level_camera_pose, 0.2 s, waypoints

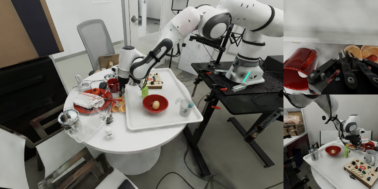R -148 596 729, -21 98 -2, 19 2 -98, 4. Camera 636, 0 63 78, 100 0 0
R463649432479598498519502402004

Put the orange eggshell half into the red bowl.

R462651432478598498518502402000
